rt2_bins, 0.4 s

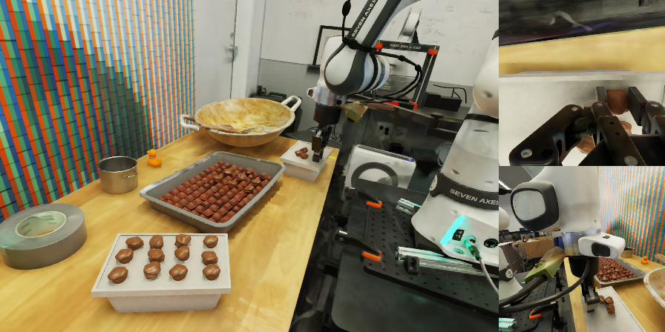R 342 -162 76, -1 0 -100, 4 100 0, 23. Camera 213 680 414, 35 -83 -43, -90 -43 9

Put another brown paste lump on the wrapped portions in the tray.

0 128 128 153 128 128 128 185
